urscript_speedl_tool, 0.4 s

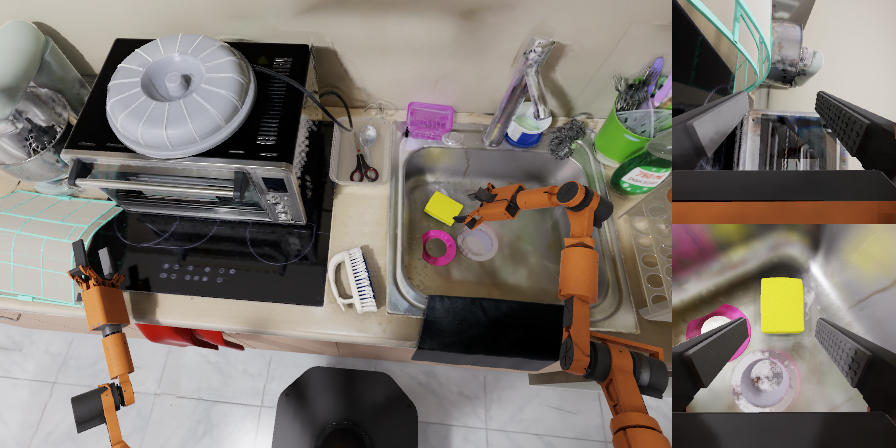R 314 963 470, -37 87 34, 59 -6 81, 71. L -571 773 301, -40 -10 91, -7 -99 -14, 71. Camera 1037, -3 91 41, 100 4 0

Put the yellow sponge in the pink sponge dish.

speedl(in_tool([0.008, 0.002, 0.054, 0.00, 0.00, 0.00]), a=5) # right
rq_move(0) # right
speedl(in_tool([0.000, 0.000, 0.000, 0.00, 0.00, 0.00]), a=5) # left
rq_move(0) # left
